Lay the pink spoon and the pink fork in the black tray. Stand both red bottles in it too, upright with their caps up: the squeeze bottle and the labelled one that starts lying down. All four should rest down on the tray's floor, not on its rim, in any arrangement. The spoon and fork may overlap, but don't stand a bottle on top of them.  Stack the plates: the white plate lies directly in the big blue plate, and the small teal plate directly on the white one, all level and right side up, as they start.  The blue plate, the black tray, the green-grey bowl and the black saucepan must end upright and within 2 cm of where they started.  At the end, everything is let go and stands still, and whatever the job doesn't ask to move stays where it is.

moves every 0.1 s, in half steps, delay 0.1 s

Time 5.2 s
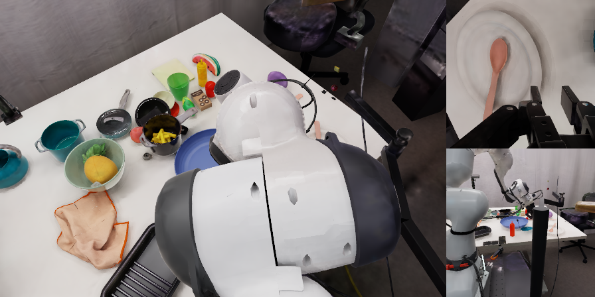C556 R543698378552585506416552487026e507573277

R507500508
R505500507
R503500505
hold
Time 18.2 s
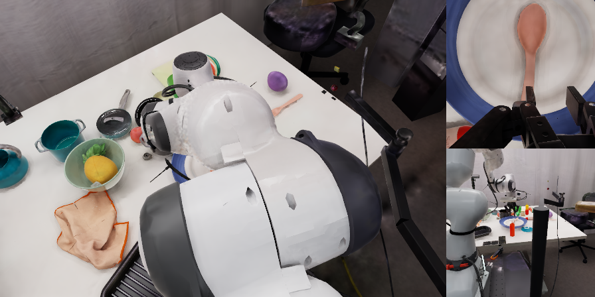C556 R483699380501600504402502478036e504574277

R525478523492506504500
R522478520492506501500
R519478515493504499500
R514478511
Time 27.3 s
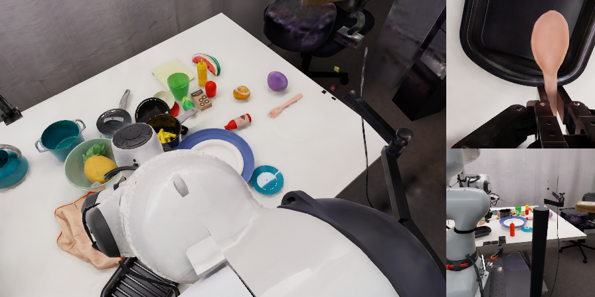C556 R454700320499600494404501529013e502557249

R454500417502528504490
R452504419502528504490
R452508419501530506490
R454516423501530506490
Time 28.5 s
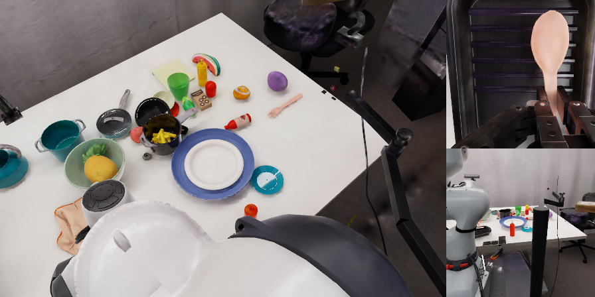C556 R443709297496599490414501551013e498557246

R486520504503508502490
R485518506503506502490
R485518506503504502490
R485522506503504502490
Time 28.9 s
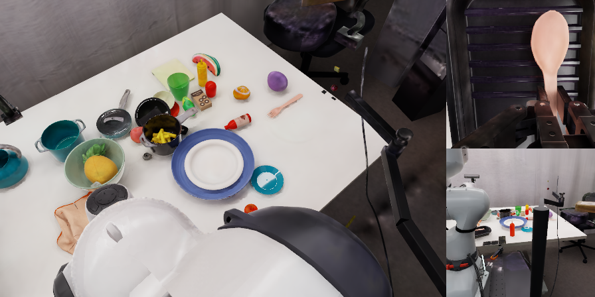C556 R443712297496599490415502552013e496559248

R485520506503504502490
R485514506502506504490
R485508506502506504490
R485504506
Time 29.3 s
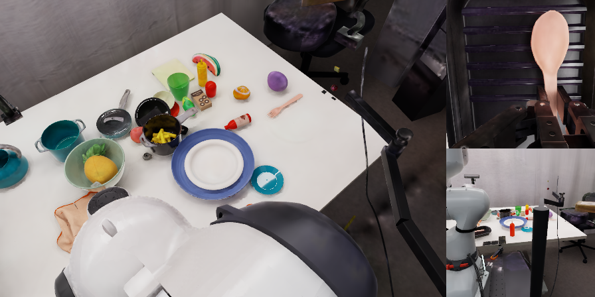C556 R443714296495599490415501553013e495559249

R485502509
R487502507
R488504506
R492504507
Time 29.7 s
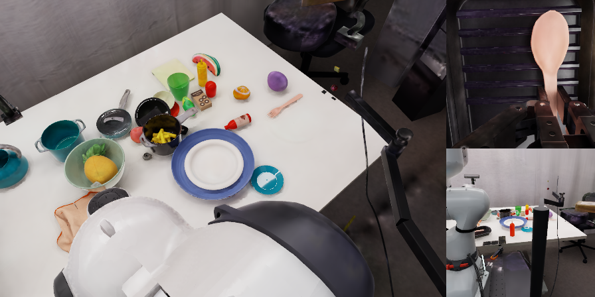C556 R442714297494599491416500554014e495560249

R496502505
R499502504
hold
hold
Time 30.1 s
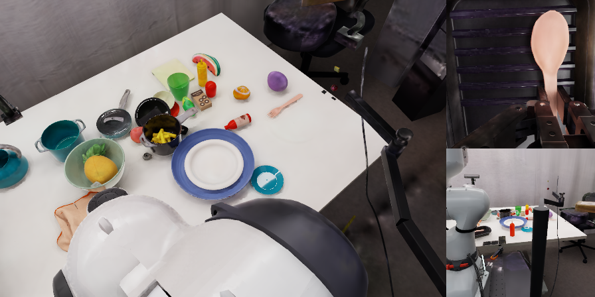C556 R441714297494599491416500554014e494560250

hold
hold
R501498498500500500514
R500496500500500500508
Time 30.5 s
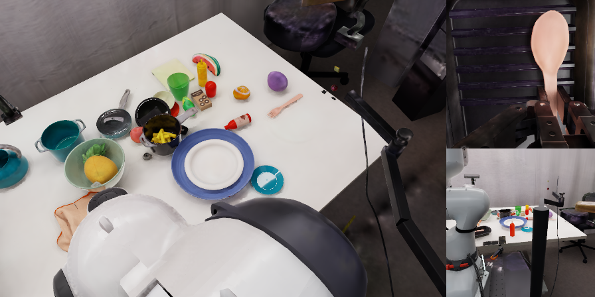C556 R441714297494599491416500554014e494560250

R500482500500500500508
R502466501
R509450505499488502500
R516434505498478503500
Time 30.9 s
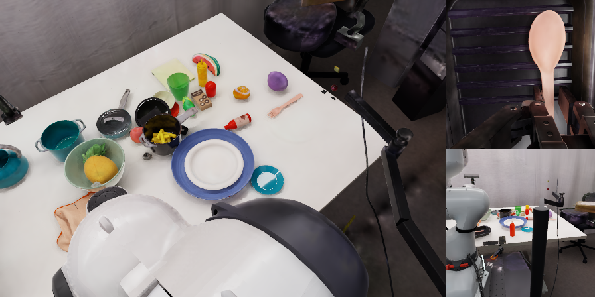C556 R440712299492599492415498553021e496559248

R539432518495462506500
R556436529494452508500
R572446542494450511494
R578456547494448511494
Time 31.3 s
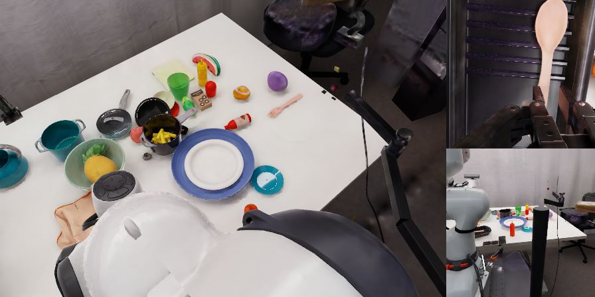C556 R447705305490599489406494535017e501557247

R579466548493450512495
R578470547493450512500
R574474549493452512500
R571474549493452512500
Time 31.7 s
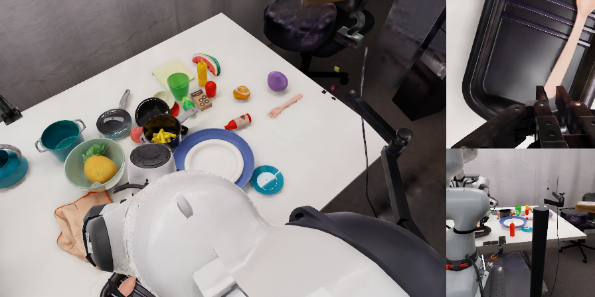C556 R459702314488598485401489513015e505556248

R570476550493452512500
R568480552494452513500
R567486554494452513500
R569490555493454512500
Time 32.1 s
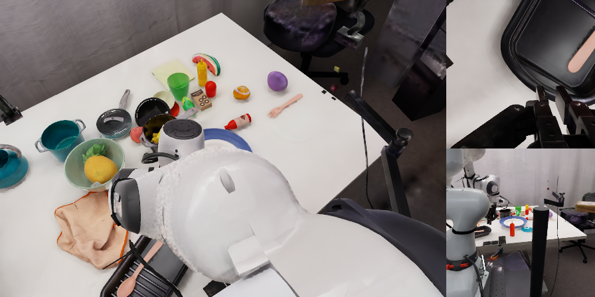C556 R468699322486597483401484494015e508557250

R568494556493454512500
R568496559492454514500
R568498562492454514500
R568498562493454512500
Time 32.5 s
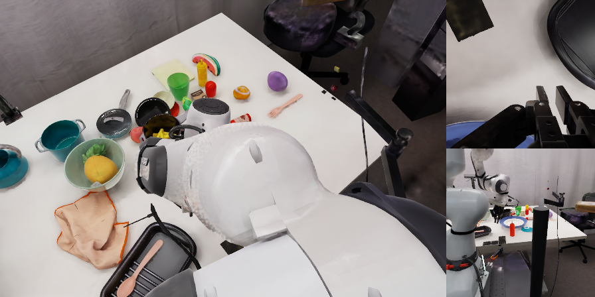C556 R480698332484596477407477471015e510559257

R570498563493454512500
R570498563493454512500
R571500565493456509500
R574500564493456509500
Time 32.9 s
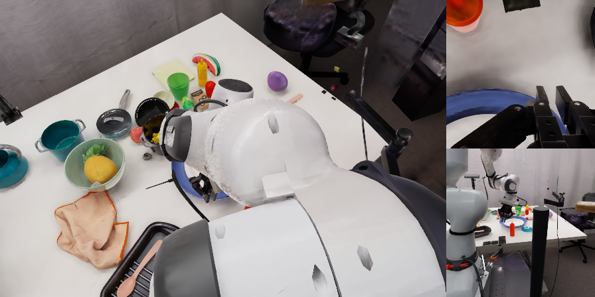C556 R488698340482595473415471456015e511562263

R577502564493456509500
R577502564493454509500
R578502565494454508500
R580504566494454508500
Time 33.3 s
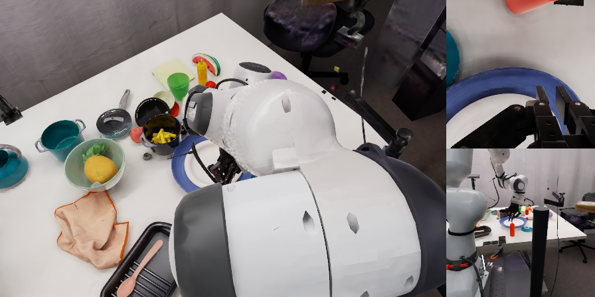C556 R500698351482593469429466439015e513568273

R580504566494456508500
R580504566491456508500
R580504566491456508500
R580504569491456508500
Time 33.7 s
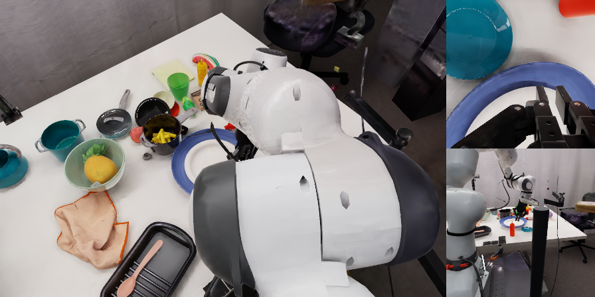C556 R510698361483592464444461427015e516576281

R580504569493456509500
R580504569493454509500
R574504564493456509500
R565504560492462507500
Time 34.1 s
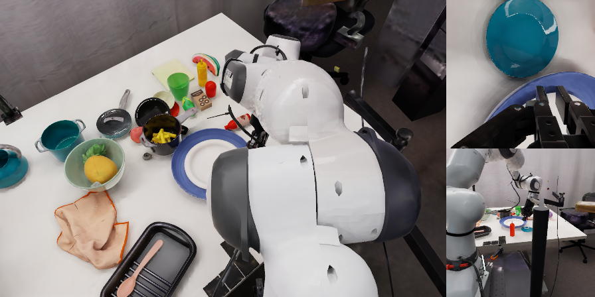C556 R521699370485590460461457418015e520585289

R554504551493466505500
R538502536493476502500
R532500528493478502500
R531498522494480501500
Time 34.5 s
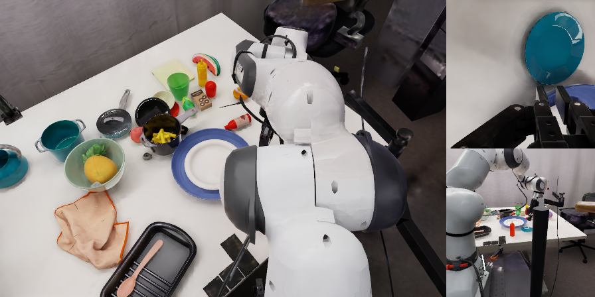C556 R526700376487590458470456416015e522593294

R531496519494480501500
R530496517494482501500
R527496514494484501500
R528498512494486501500
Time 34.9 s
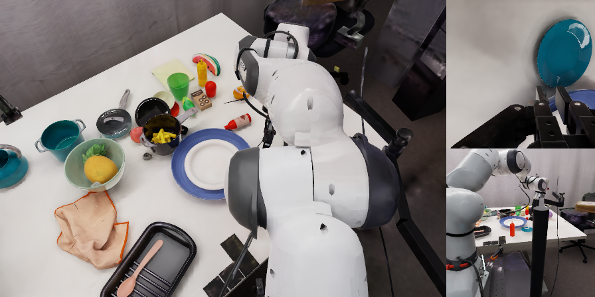C556 R529700379488589456476454414015e524599297

R527498511496486499500
R525498510496486499500
R521496506496486499500
R514494501496490499500
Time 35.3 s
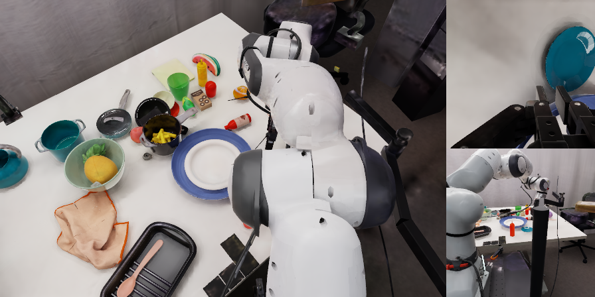C556 R531700381488589456479454414015e525602299

R512494497496492499500
R512494494497492498500
R511494493497492498500
R511494493497492498500
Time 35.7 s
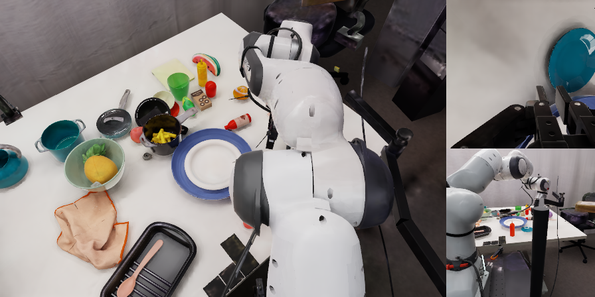C556 R531700382489589455480454413015e525603299

R508494493497494498500
R505496497
hold
hold
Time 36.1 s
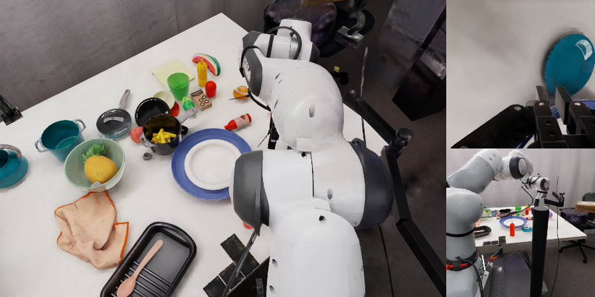C556 R532699381490588454482453414015e525604299

hold
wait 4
R496522486
R494544472
R493564461
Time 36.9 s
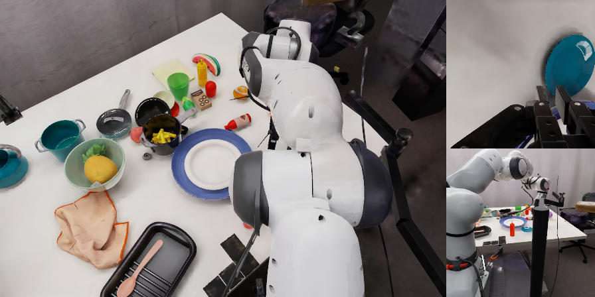C556 R532701380491588453482452414015e525604299

R492574455
R492562455
R492546458
R493524464
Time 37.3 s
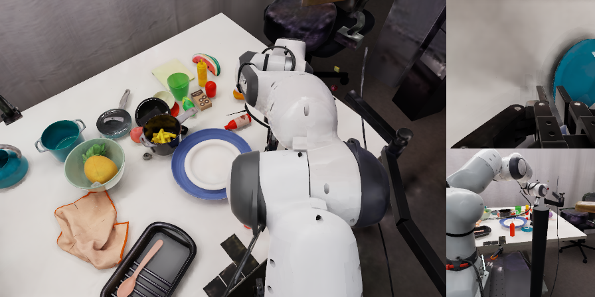C556 R531713375491587452482451415015e524603299

R495510468
R495504471
R495508471
R496508476
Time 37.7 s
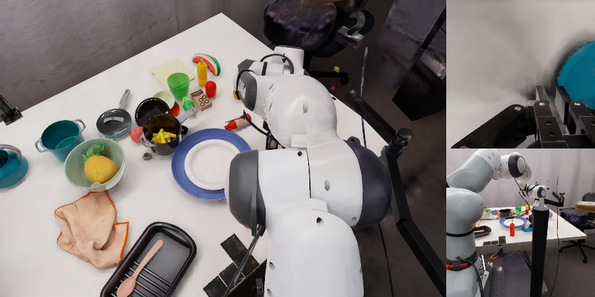C556 R530714372491587452483451414015e523601298

R496508479
R497508482
R497508485
R498508486503502500485
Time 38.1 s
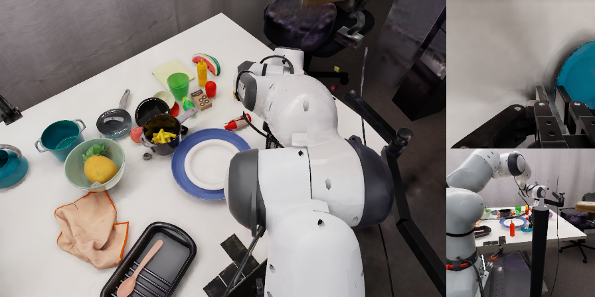C556 R530714372491587452483451414015e523600298

R498508486503502500485
R498508486503502500488
R497504485
R498500486
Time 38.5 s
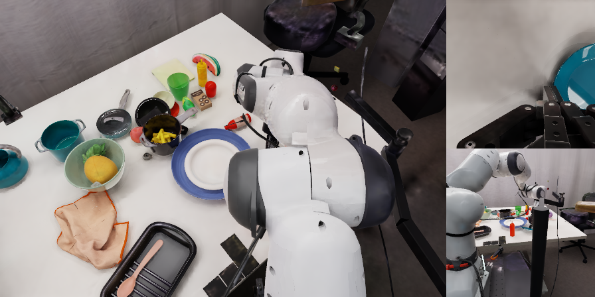C556 R530715371491588454482453413000e523598297

R499500489
R509496492
R518494494
R518494497
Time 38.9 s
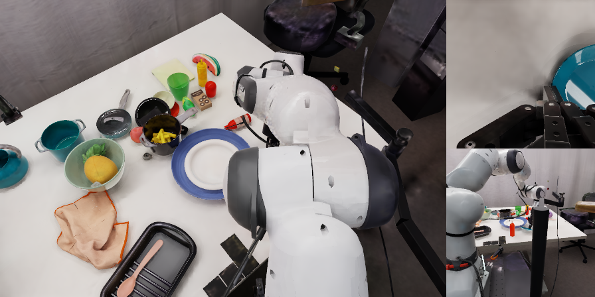C556 R531715369491588454482453414000e523596296

R514494501
R508482503496500502500
R505470504492500504500
R505446504485500506500
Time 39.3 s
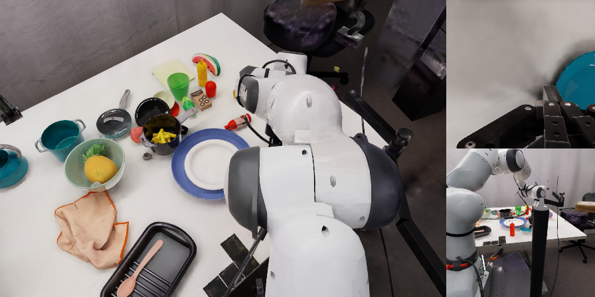C556 R532713368491588453482452414000e523596296

R505426504477500507500
R505440509482500506500
R506464515489500504500
R504492514492500504500
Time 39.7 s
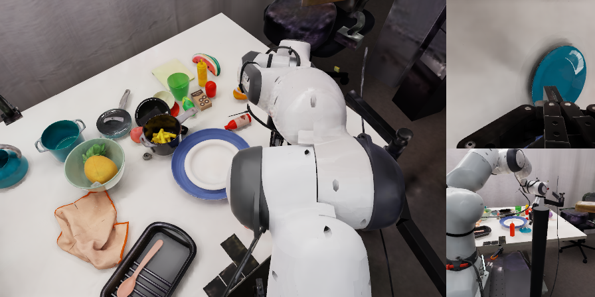C556 R532704368490585448482447417000e524596296

R504506508493500502500
R504508508493500502500
R503506510493500502500
R503502515
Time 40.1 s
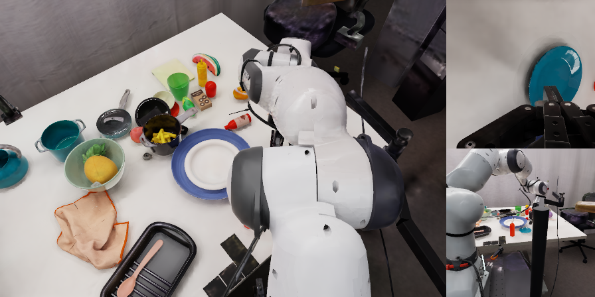C556 R532705366489582444483443420000e524598297

R503496522
R500488526
R500482523
R498482516
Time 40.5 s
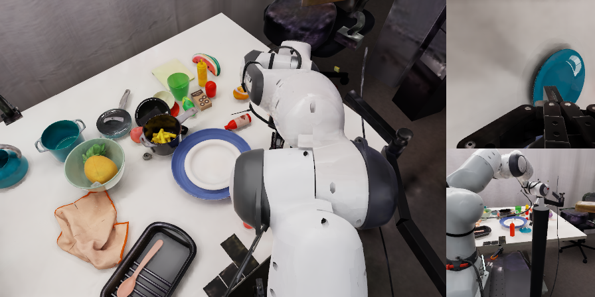C556 R532705368489582444483443420000e525601298

R499488507
R498496499
R499502494
R499502494
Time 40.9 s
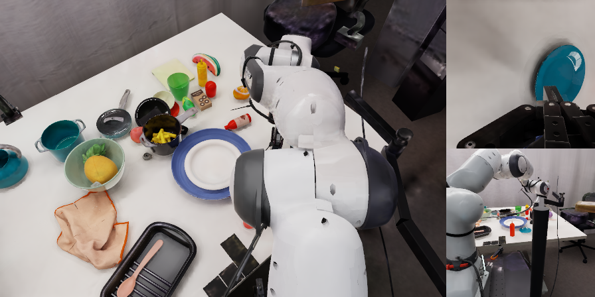C556 R532704369489583445483444419000e525601298

R499502494
R499502494
R499502494
R499502494
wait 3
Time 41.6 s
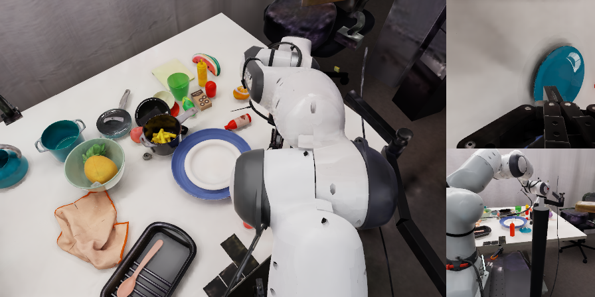C556 R532705368489582444483443420000e525601298

hold
hold
R492516501510500497515
R487530500515500497515
R483538496518500497512
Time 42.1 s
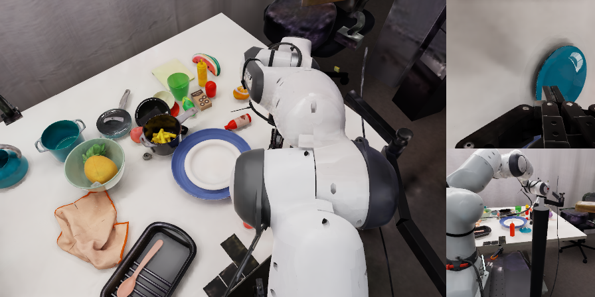C556 R532706369489584447483446418011e525600298

R482534488514500496500
R484528485511500496500
R487522484508500496500
R492512488507500498500
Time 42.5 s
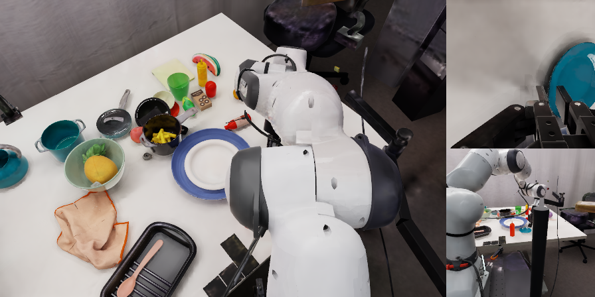C556 R530712368490587452483451414015e523596296

R494508488
R496508489
R496506492
R496508492
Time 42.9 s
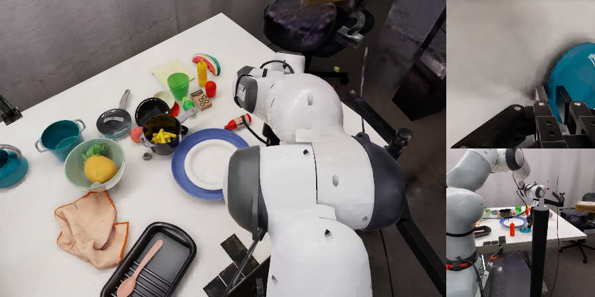C556 R529713366490588453482452414015e523593294

R496510492
R495508496
R496506499
R497506500
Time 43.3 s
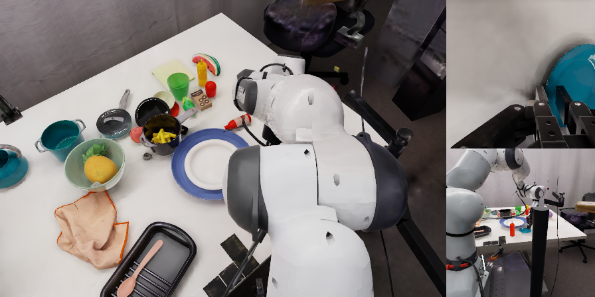C556 R529714365490588453482452414015e523592294

R496506502
R498506503
R498506503
R498506503
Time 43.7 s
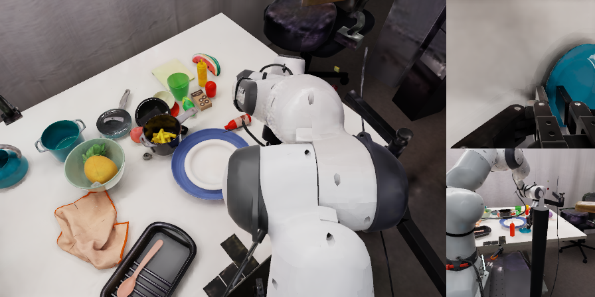C556 R529714364490588454482453414015e522592294

R498506503
R499506502
R500506503
R502506501
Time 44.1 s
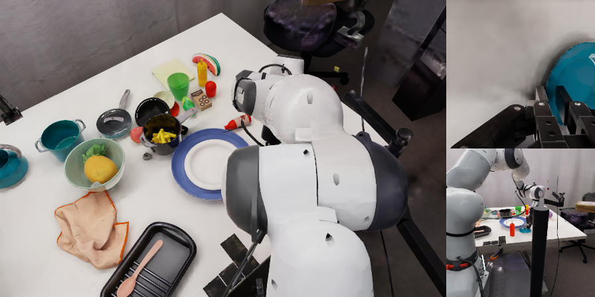C556 R528714365491588454482453414015e522592294

R500506503
R502506501
R502504501
R502504501500500500493
R502504501500500500493
